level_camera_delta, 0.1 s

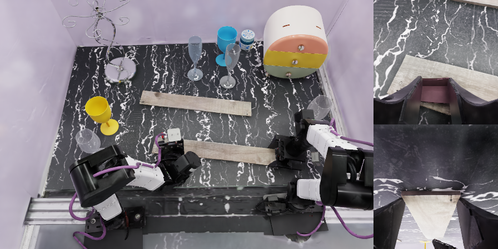R 292 950 372, -16 99 2, -12 0 -99, 69. L -92 928 414, -19 31 93, 98 7 18, 36. Camera 962, -3 88 47, 100 3 0

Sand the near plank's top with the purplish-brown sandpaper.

R503511498499502497481 L468508499496493510464
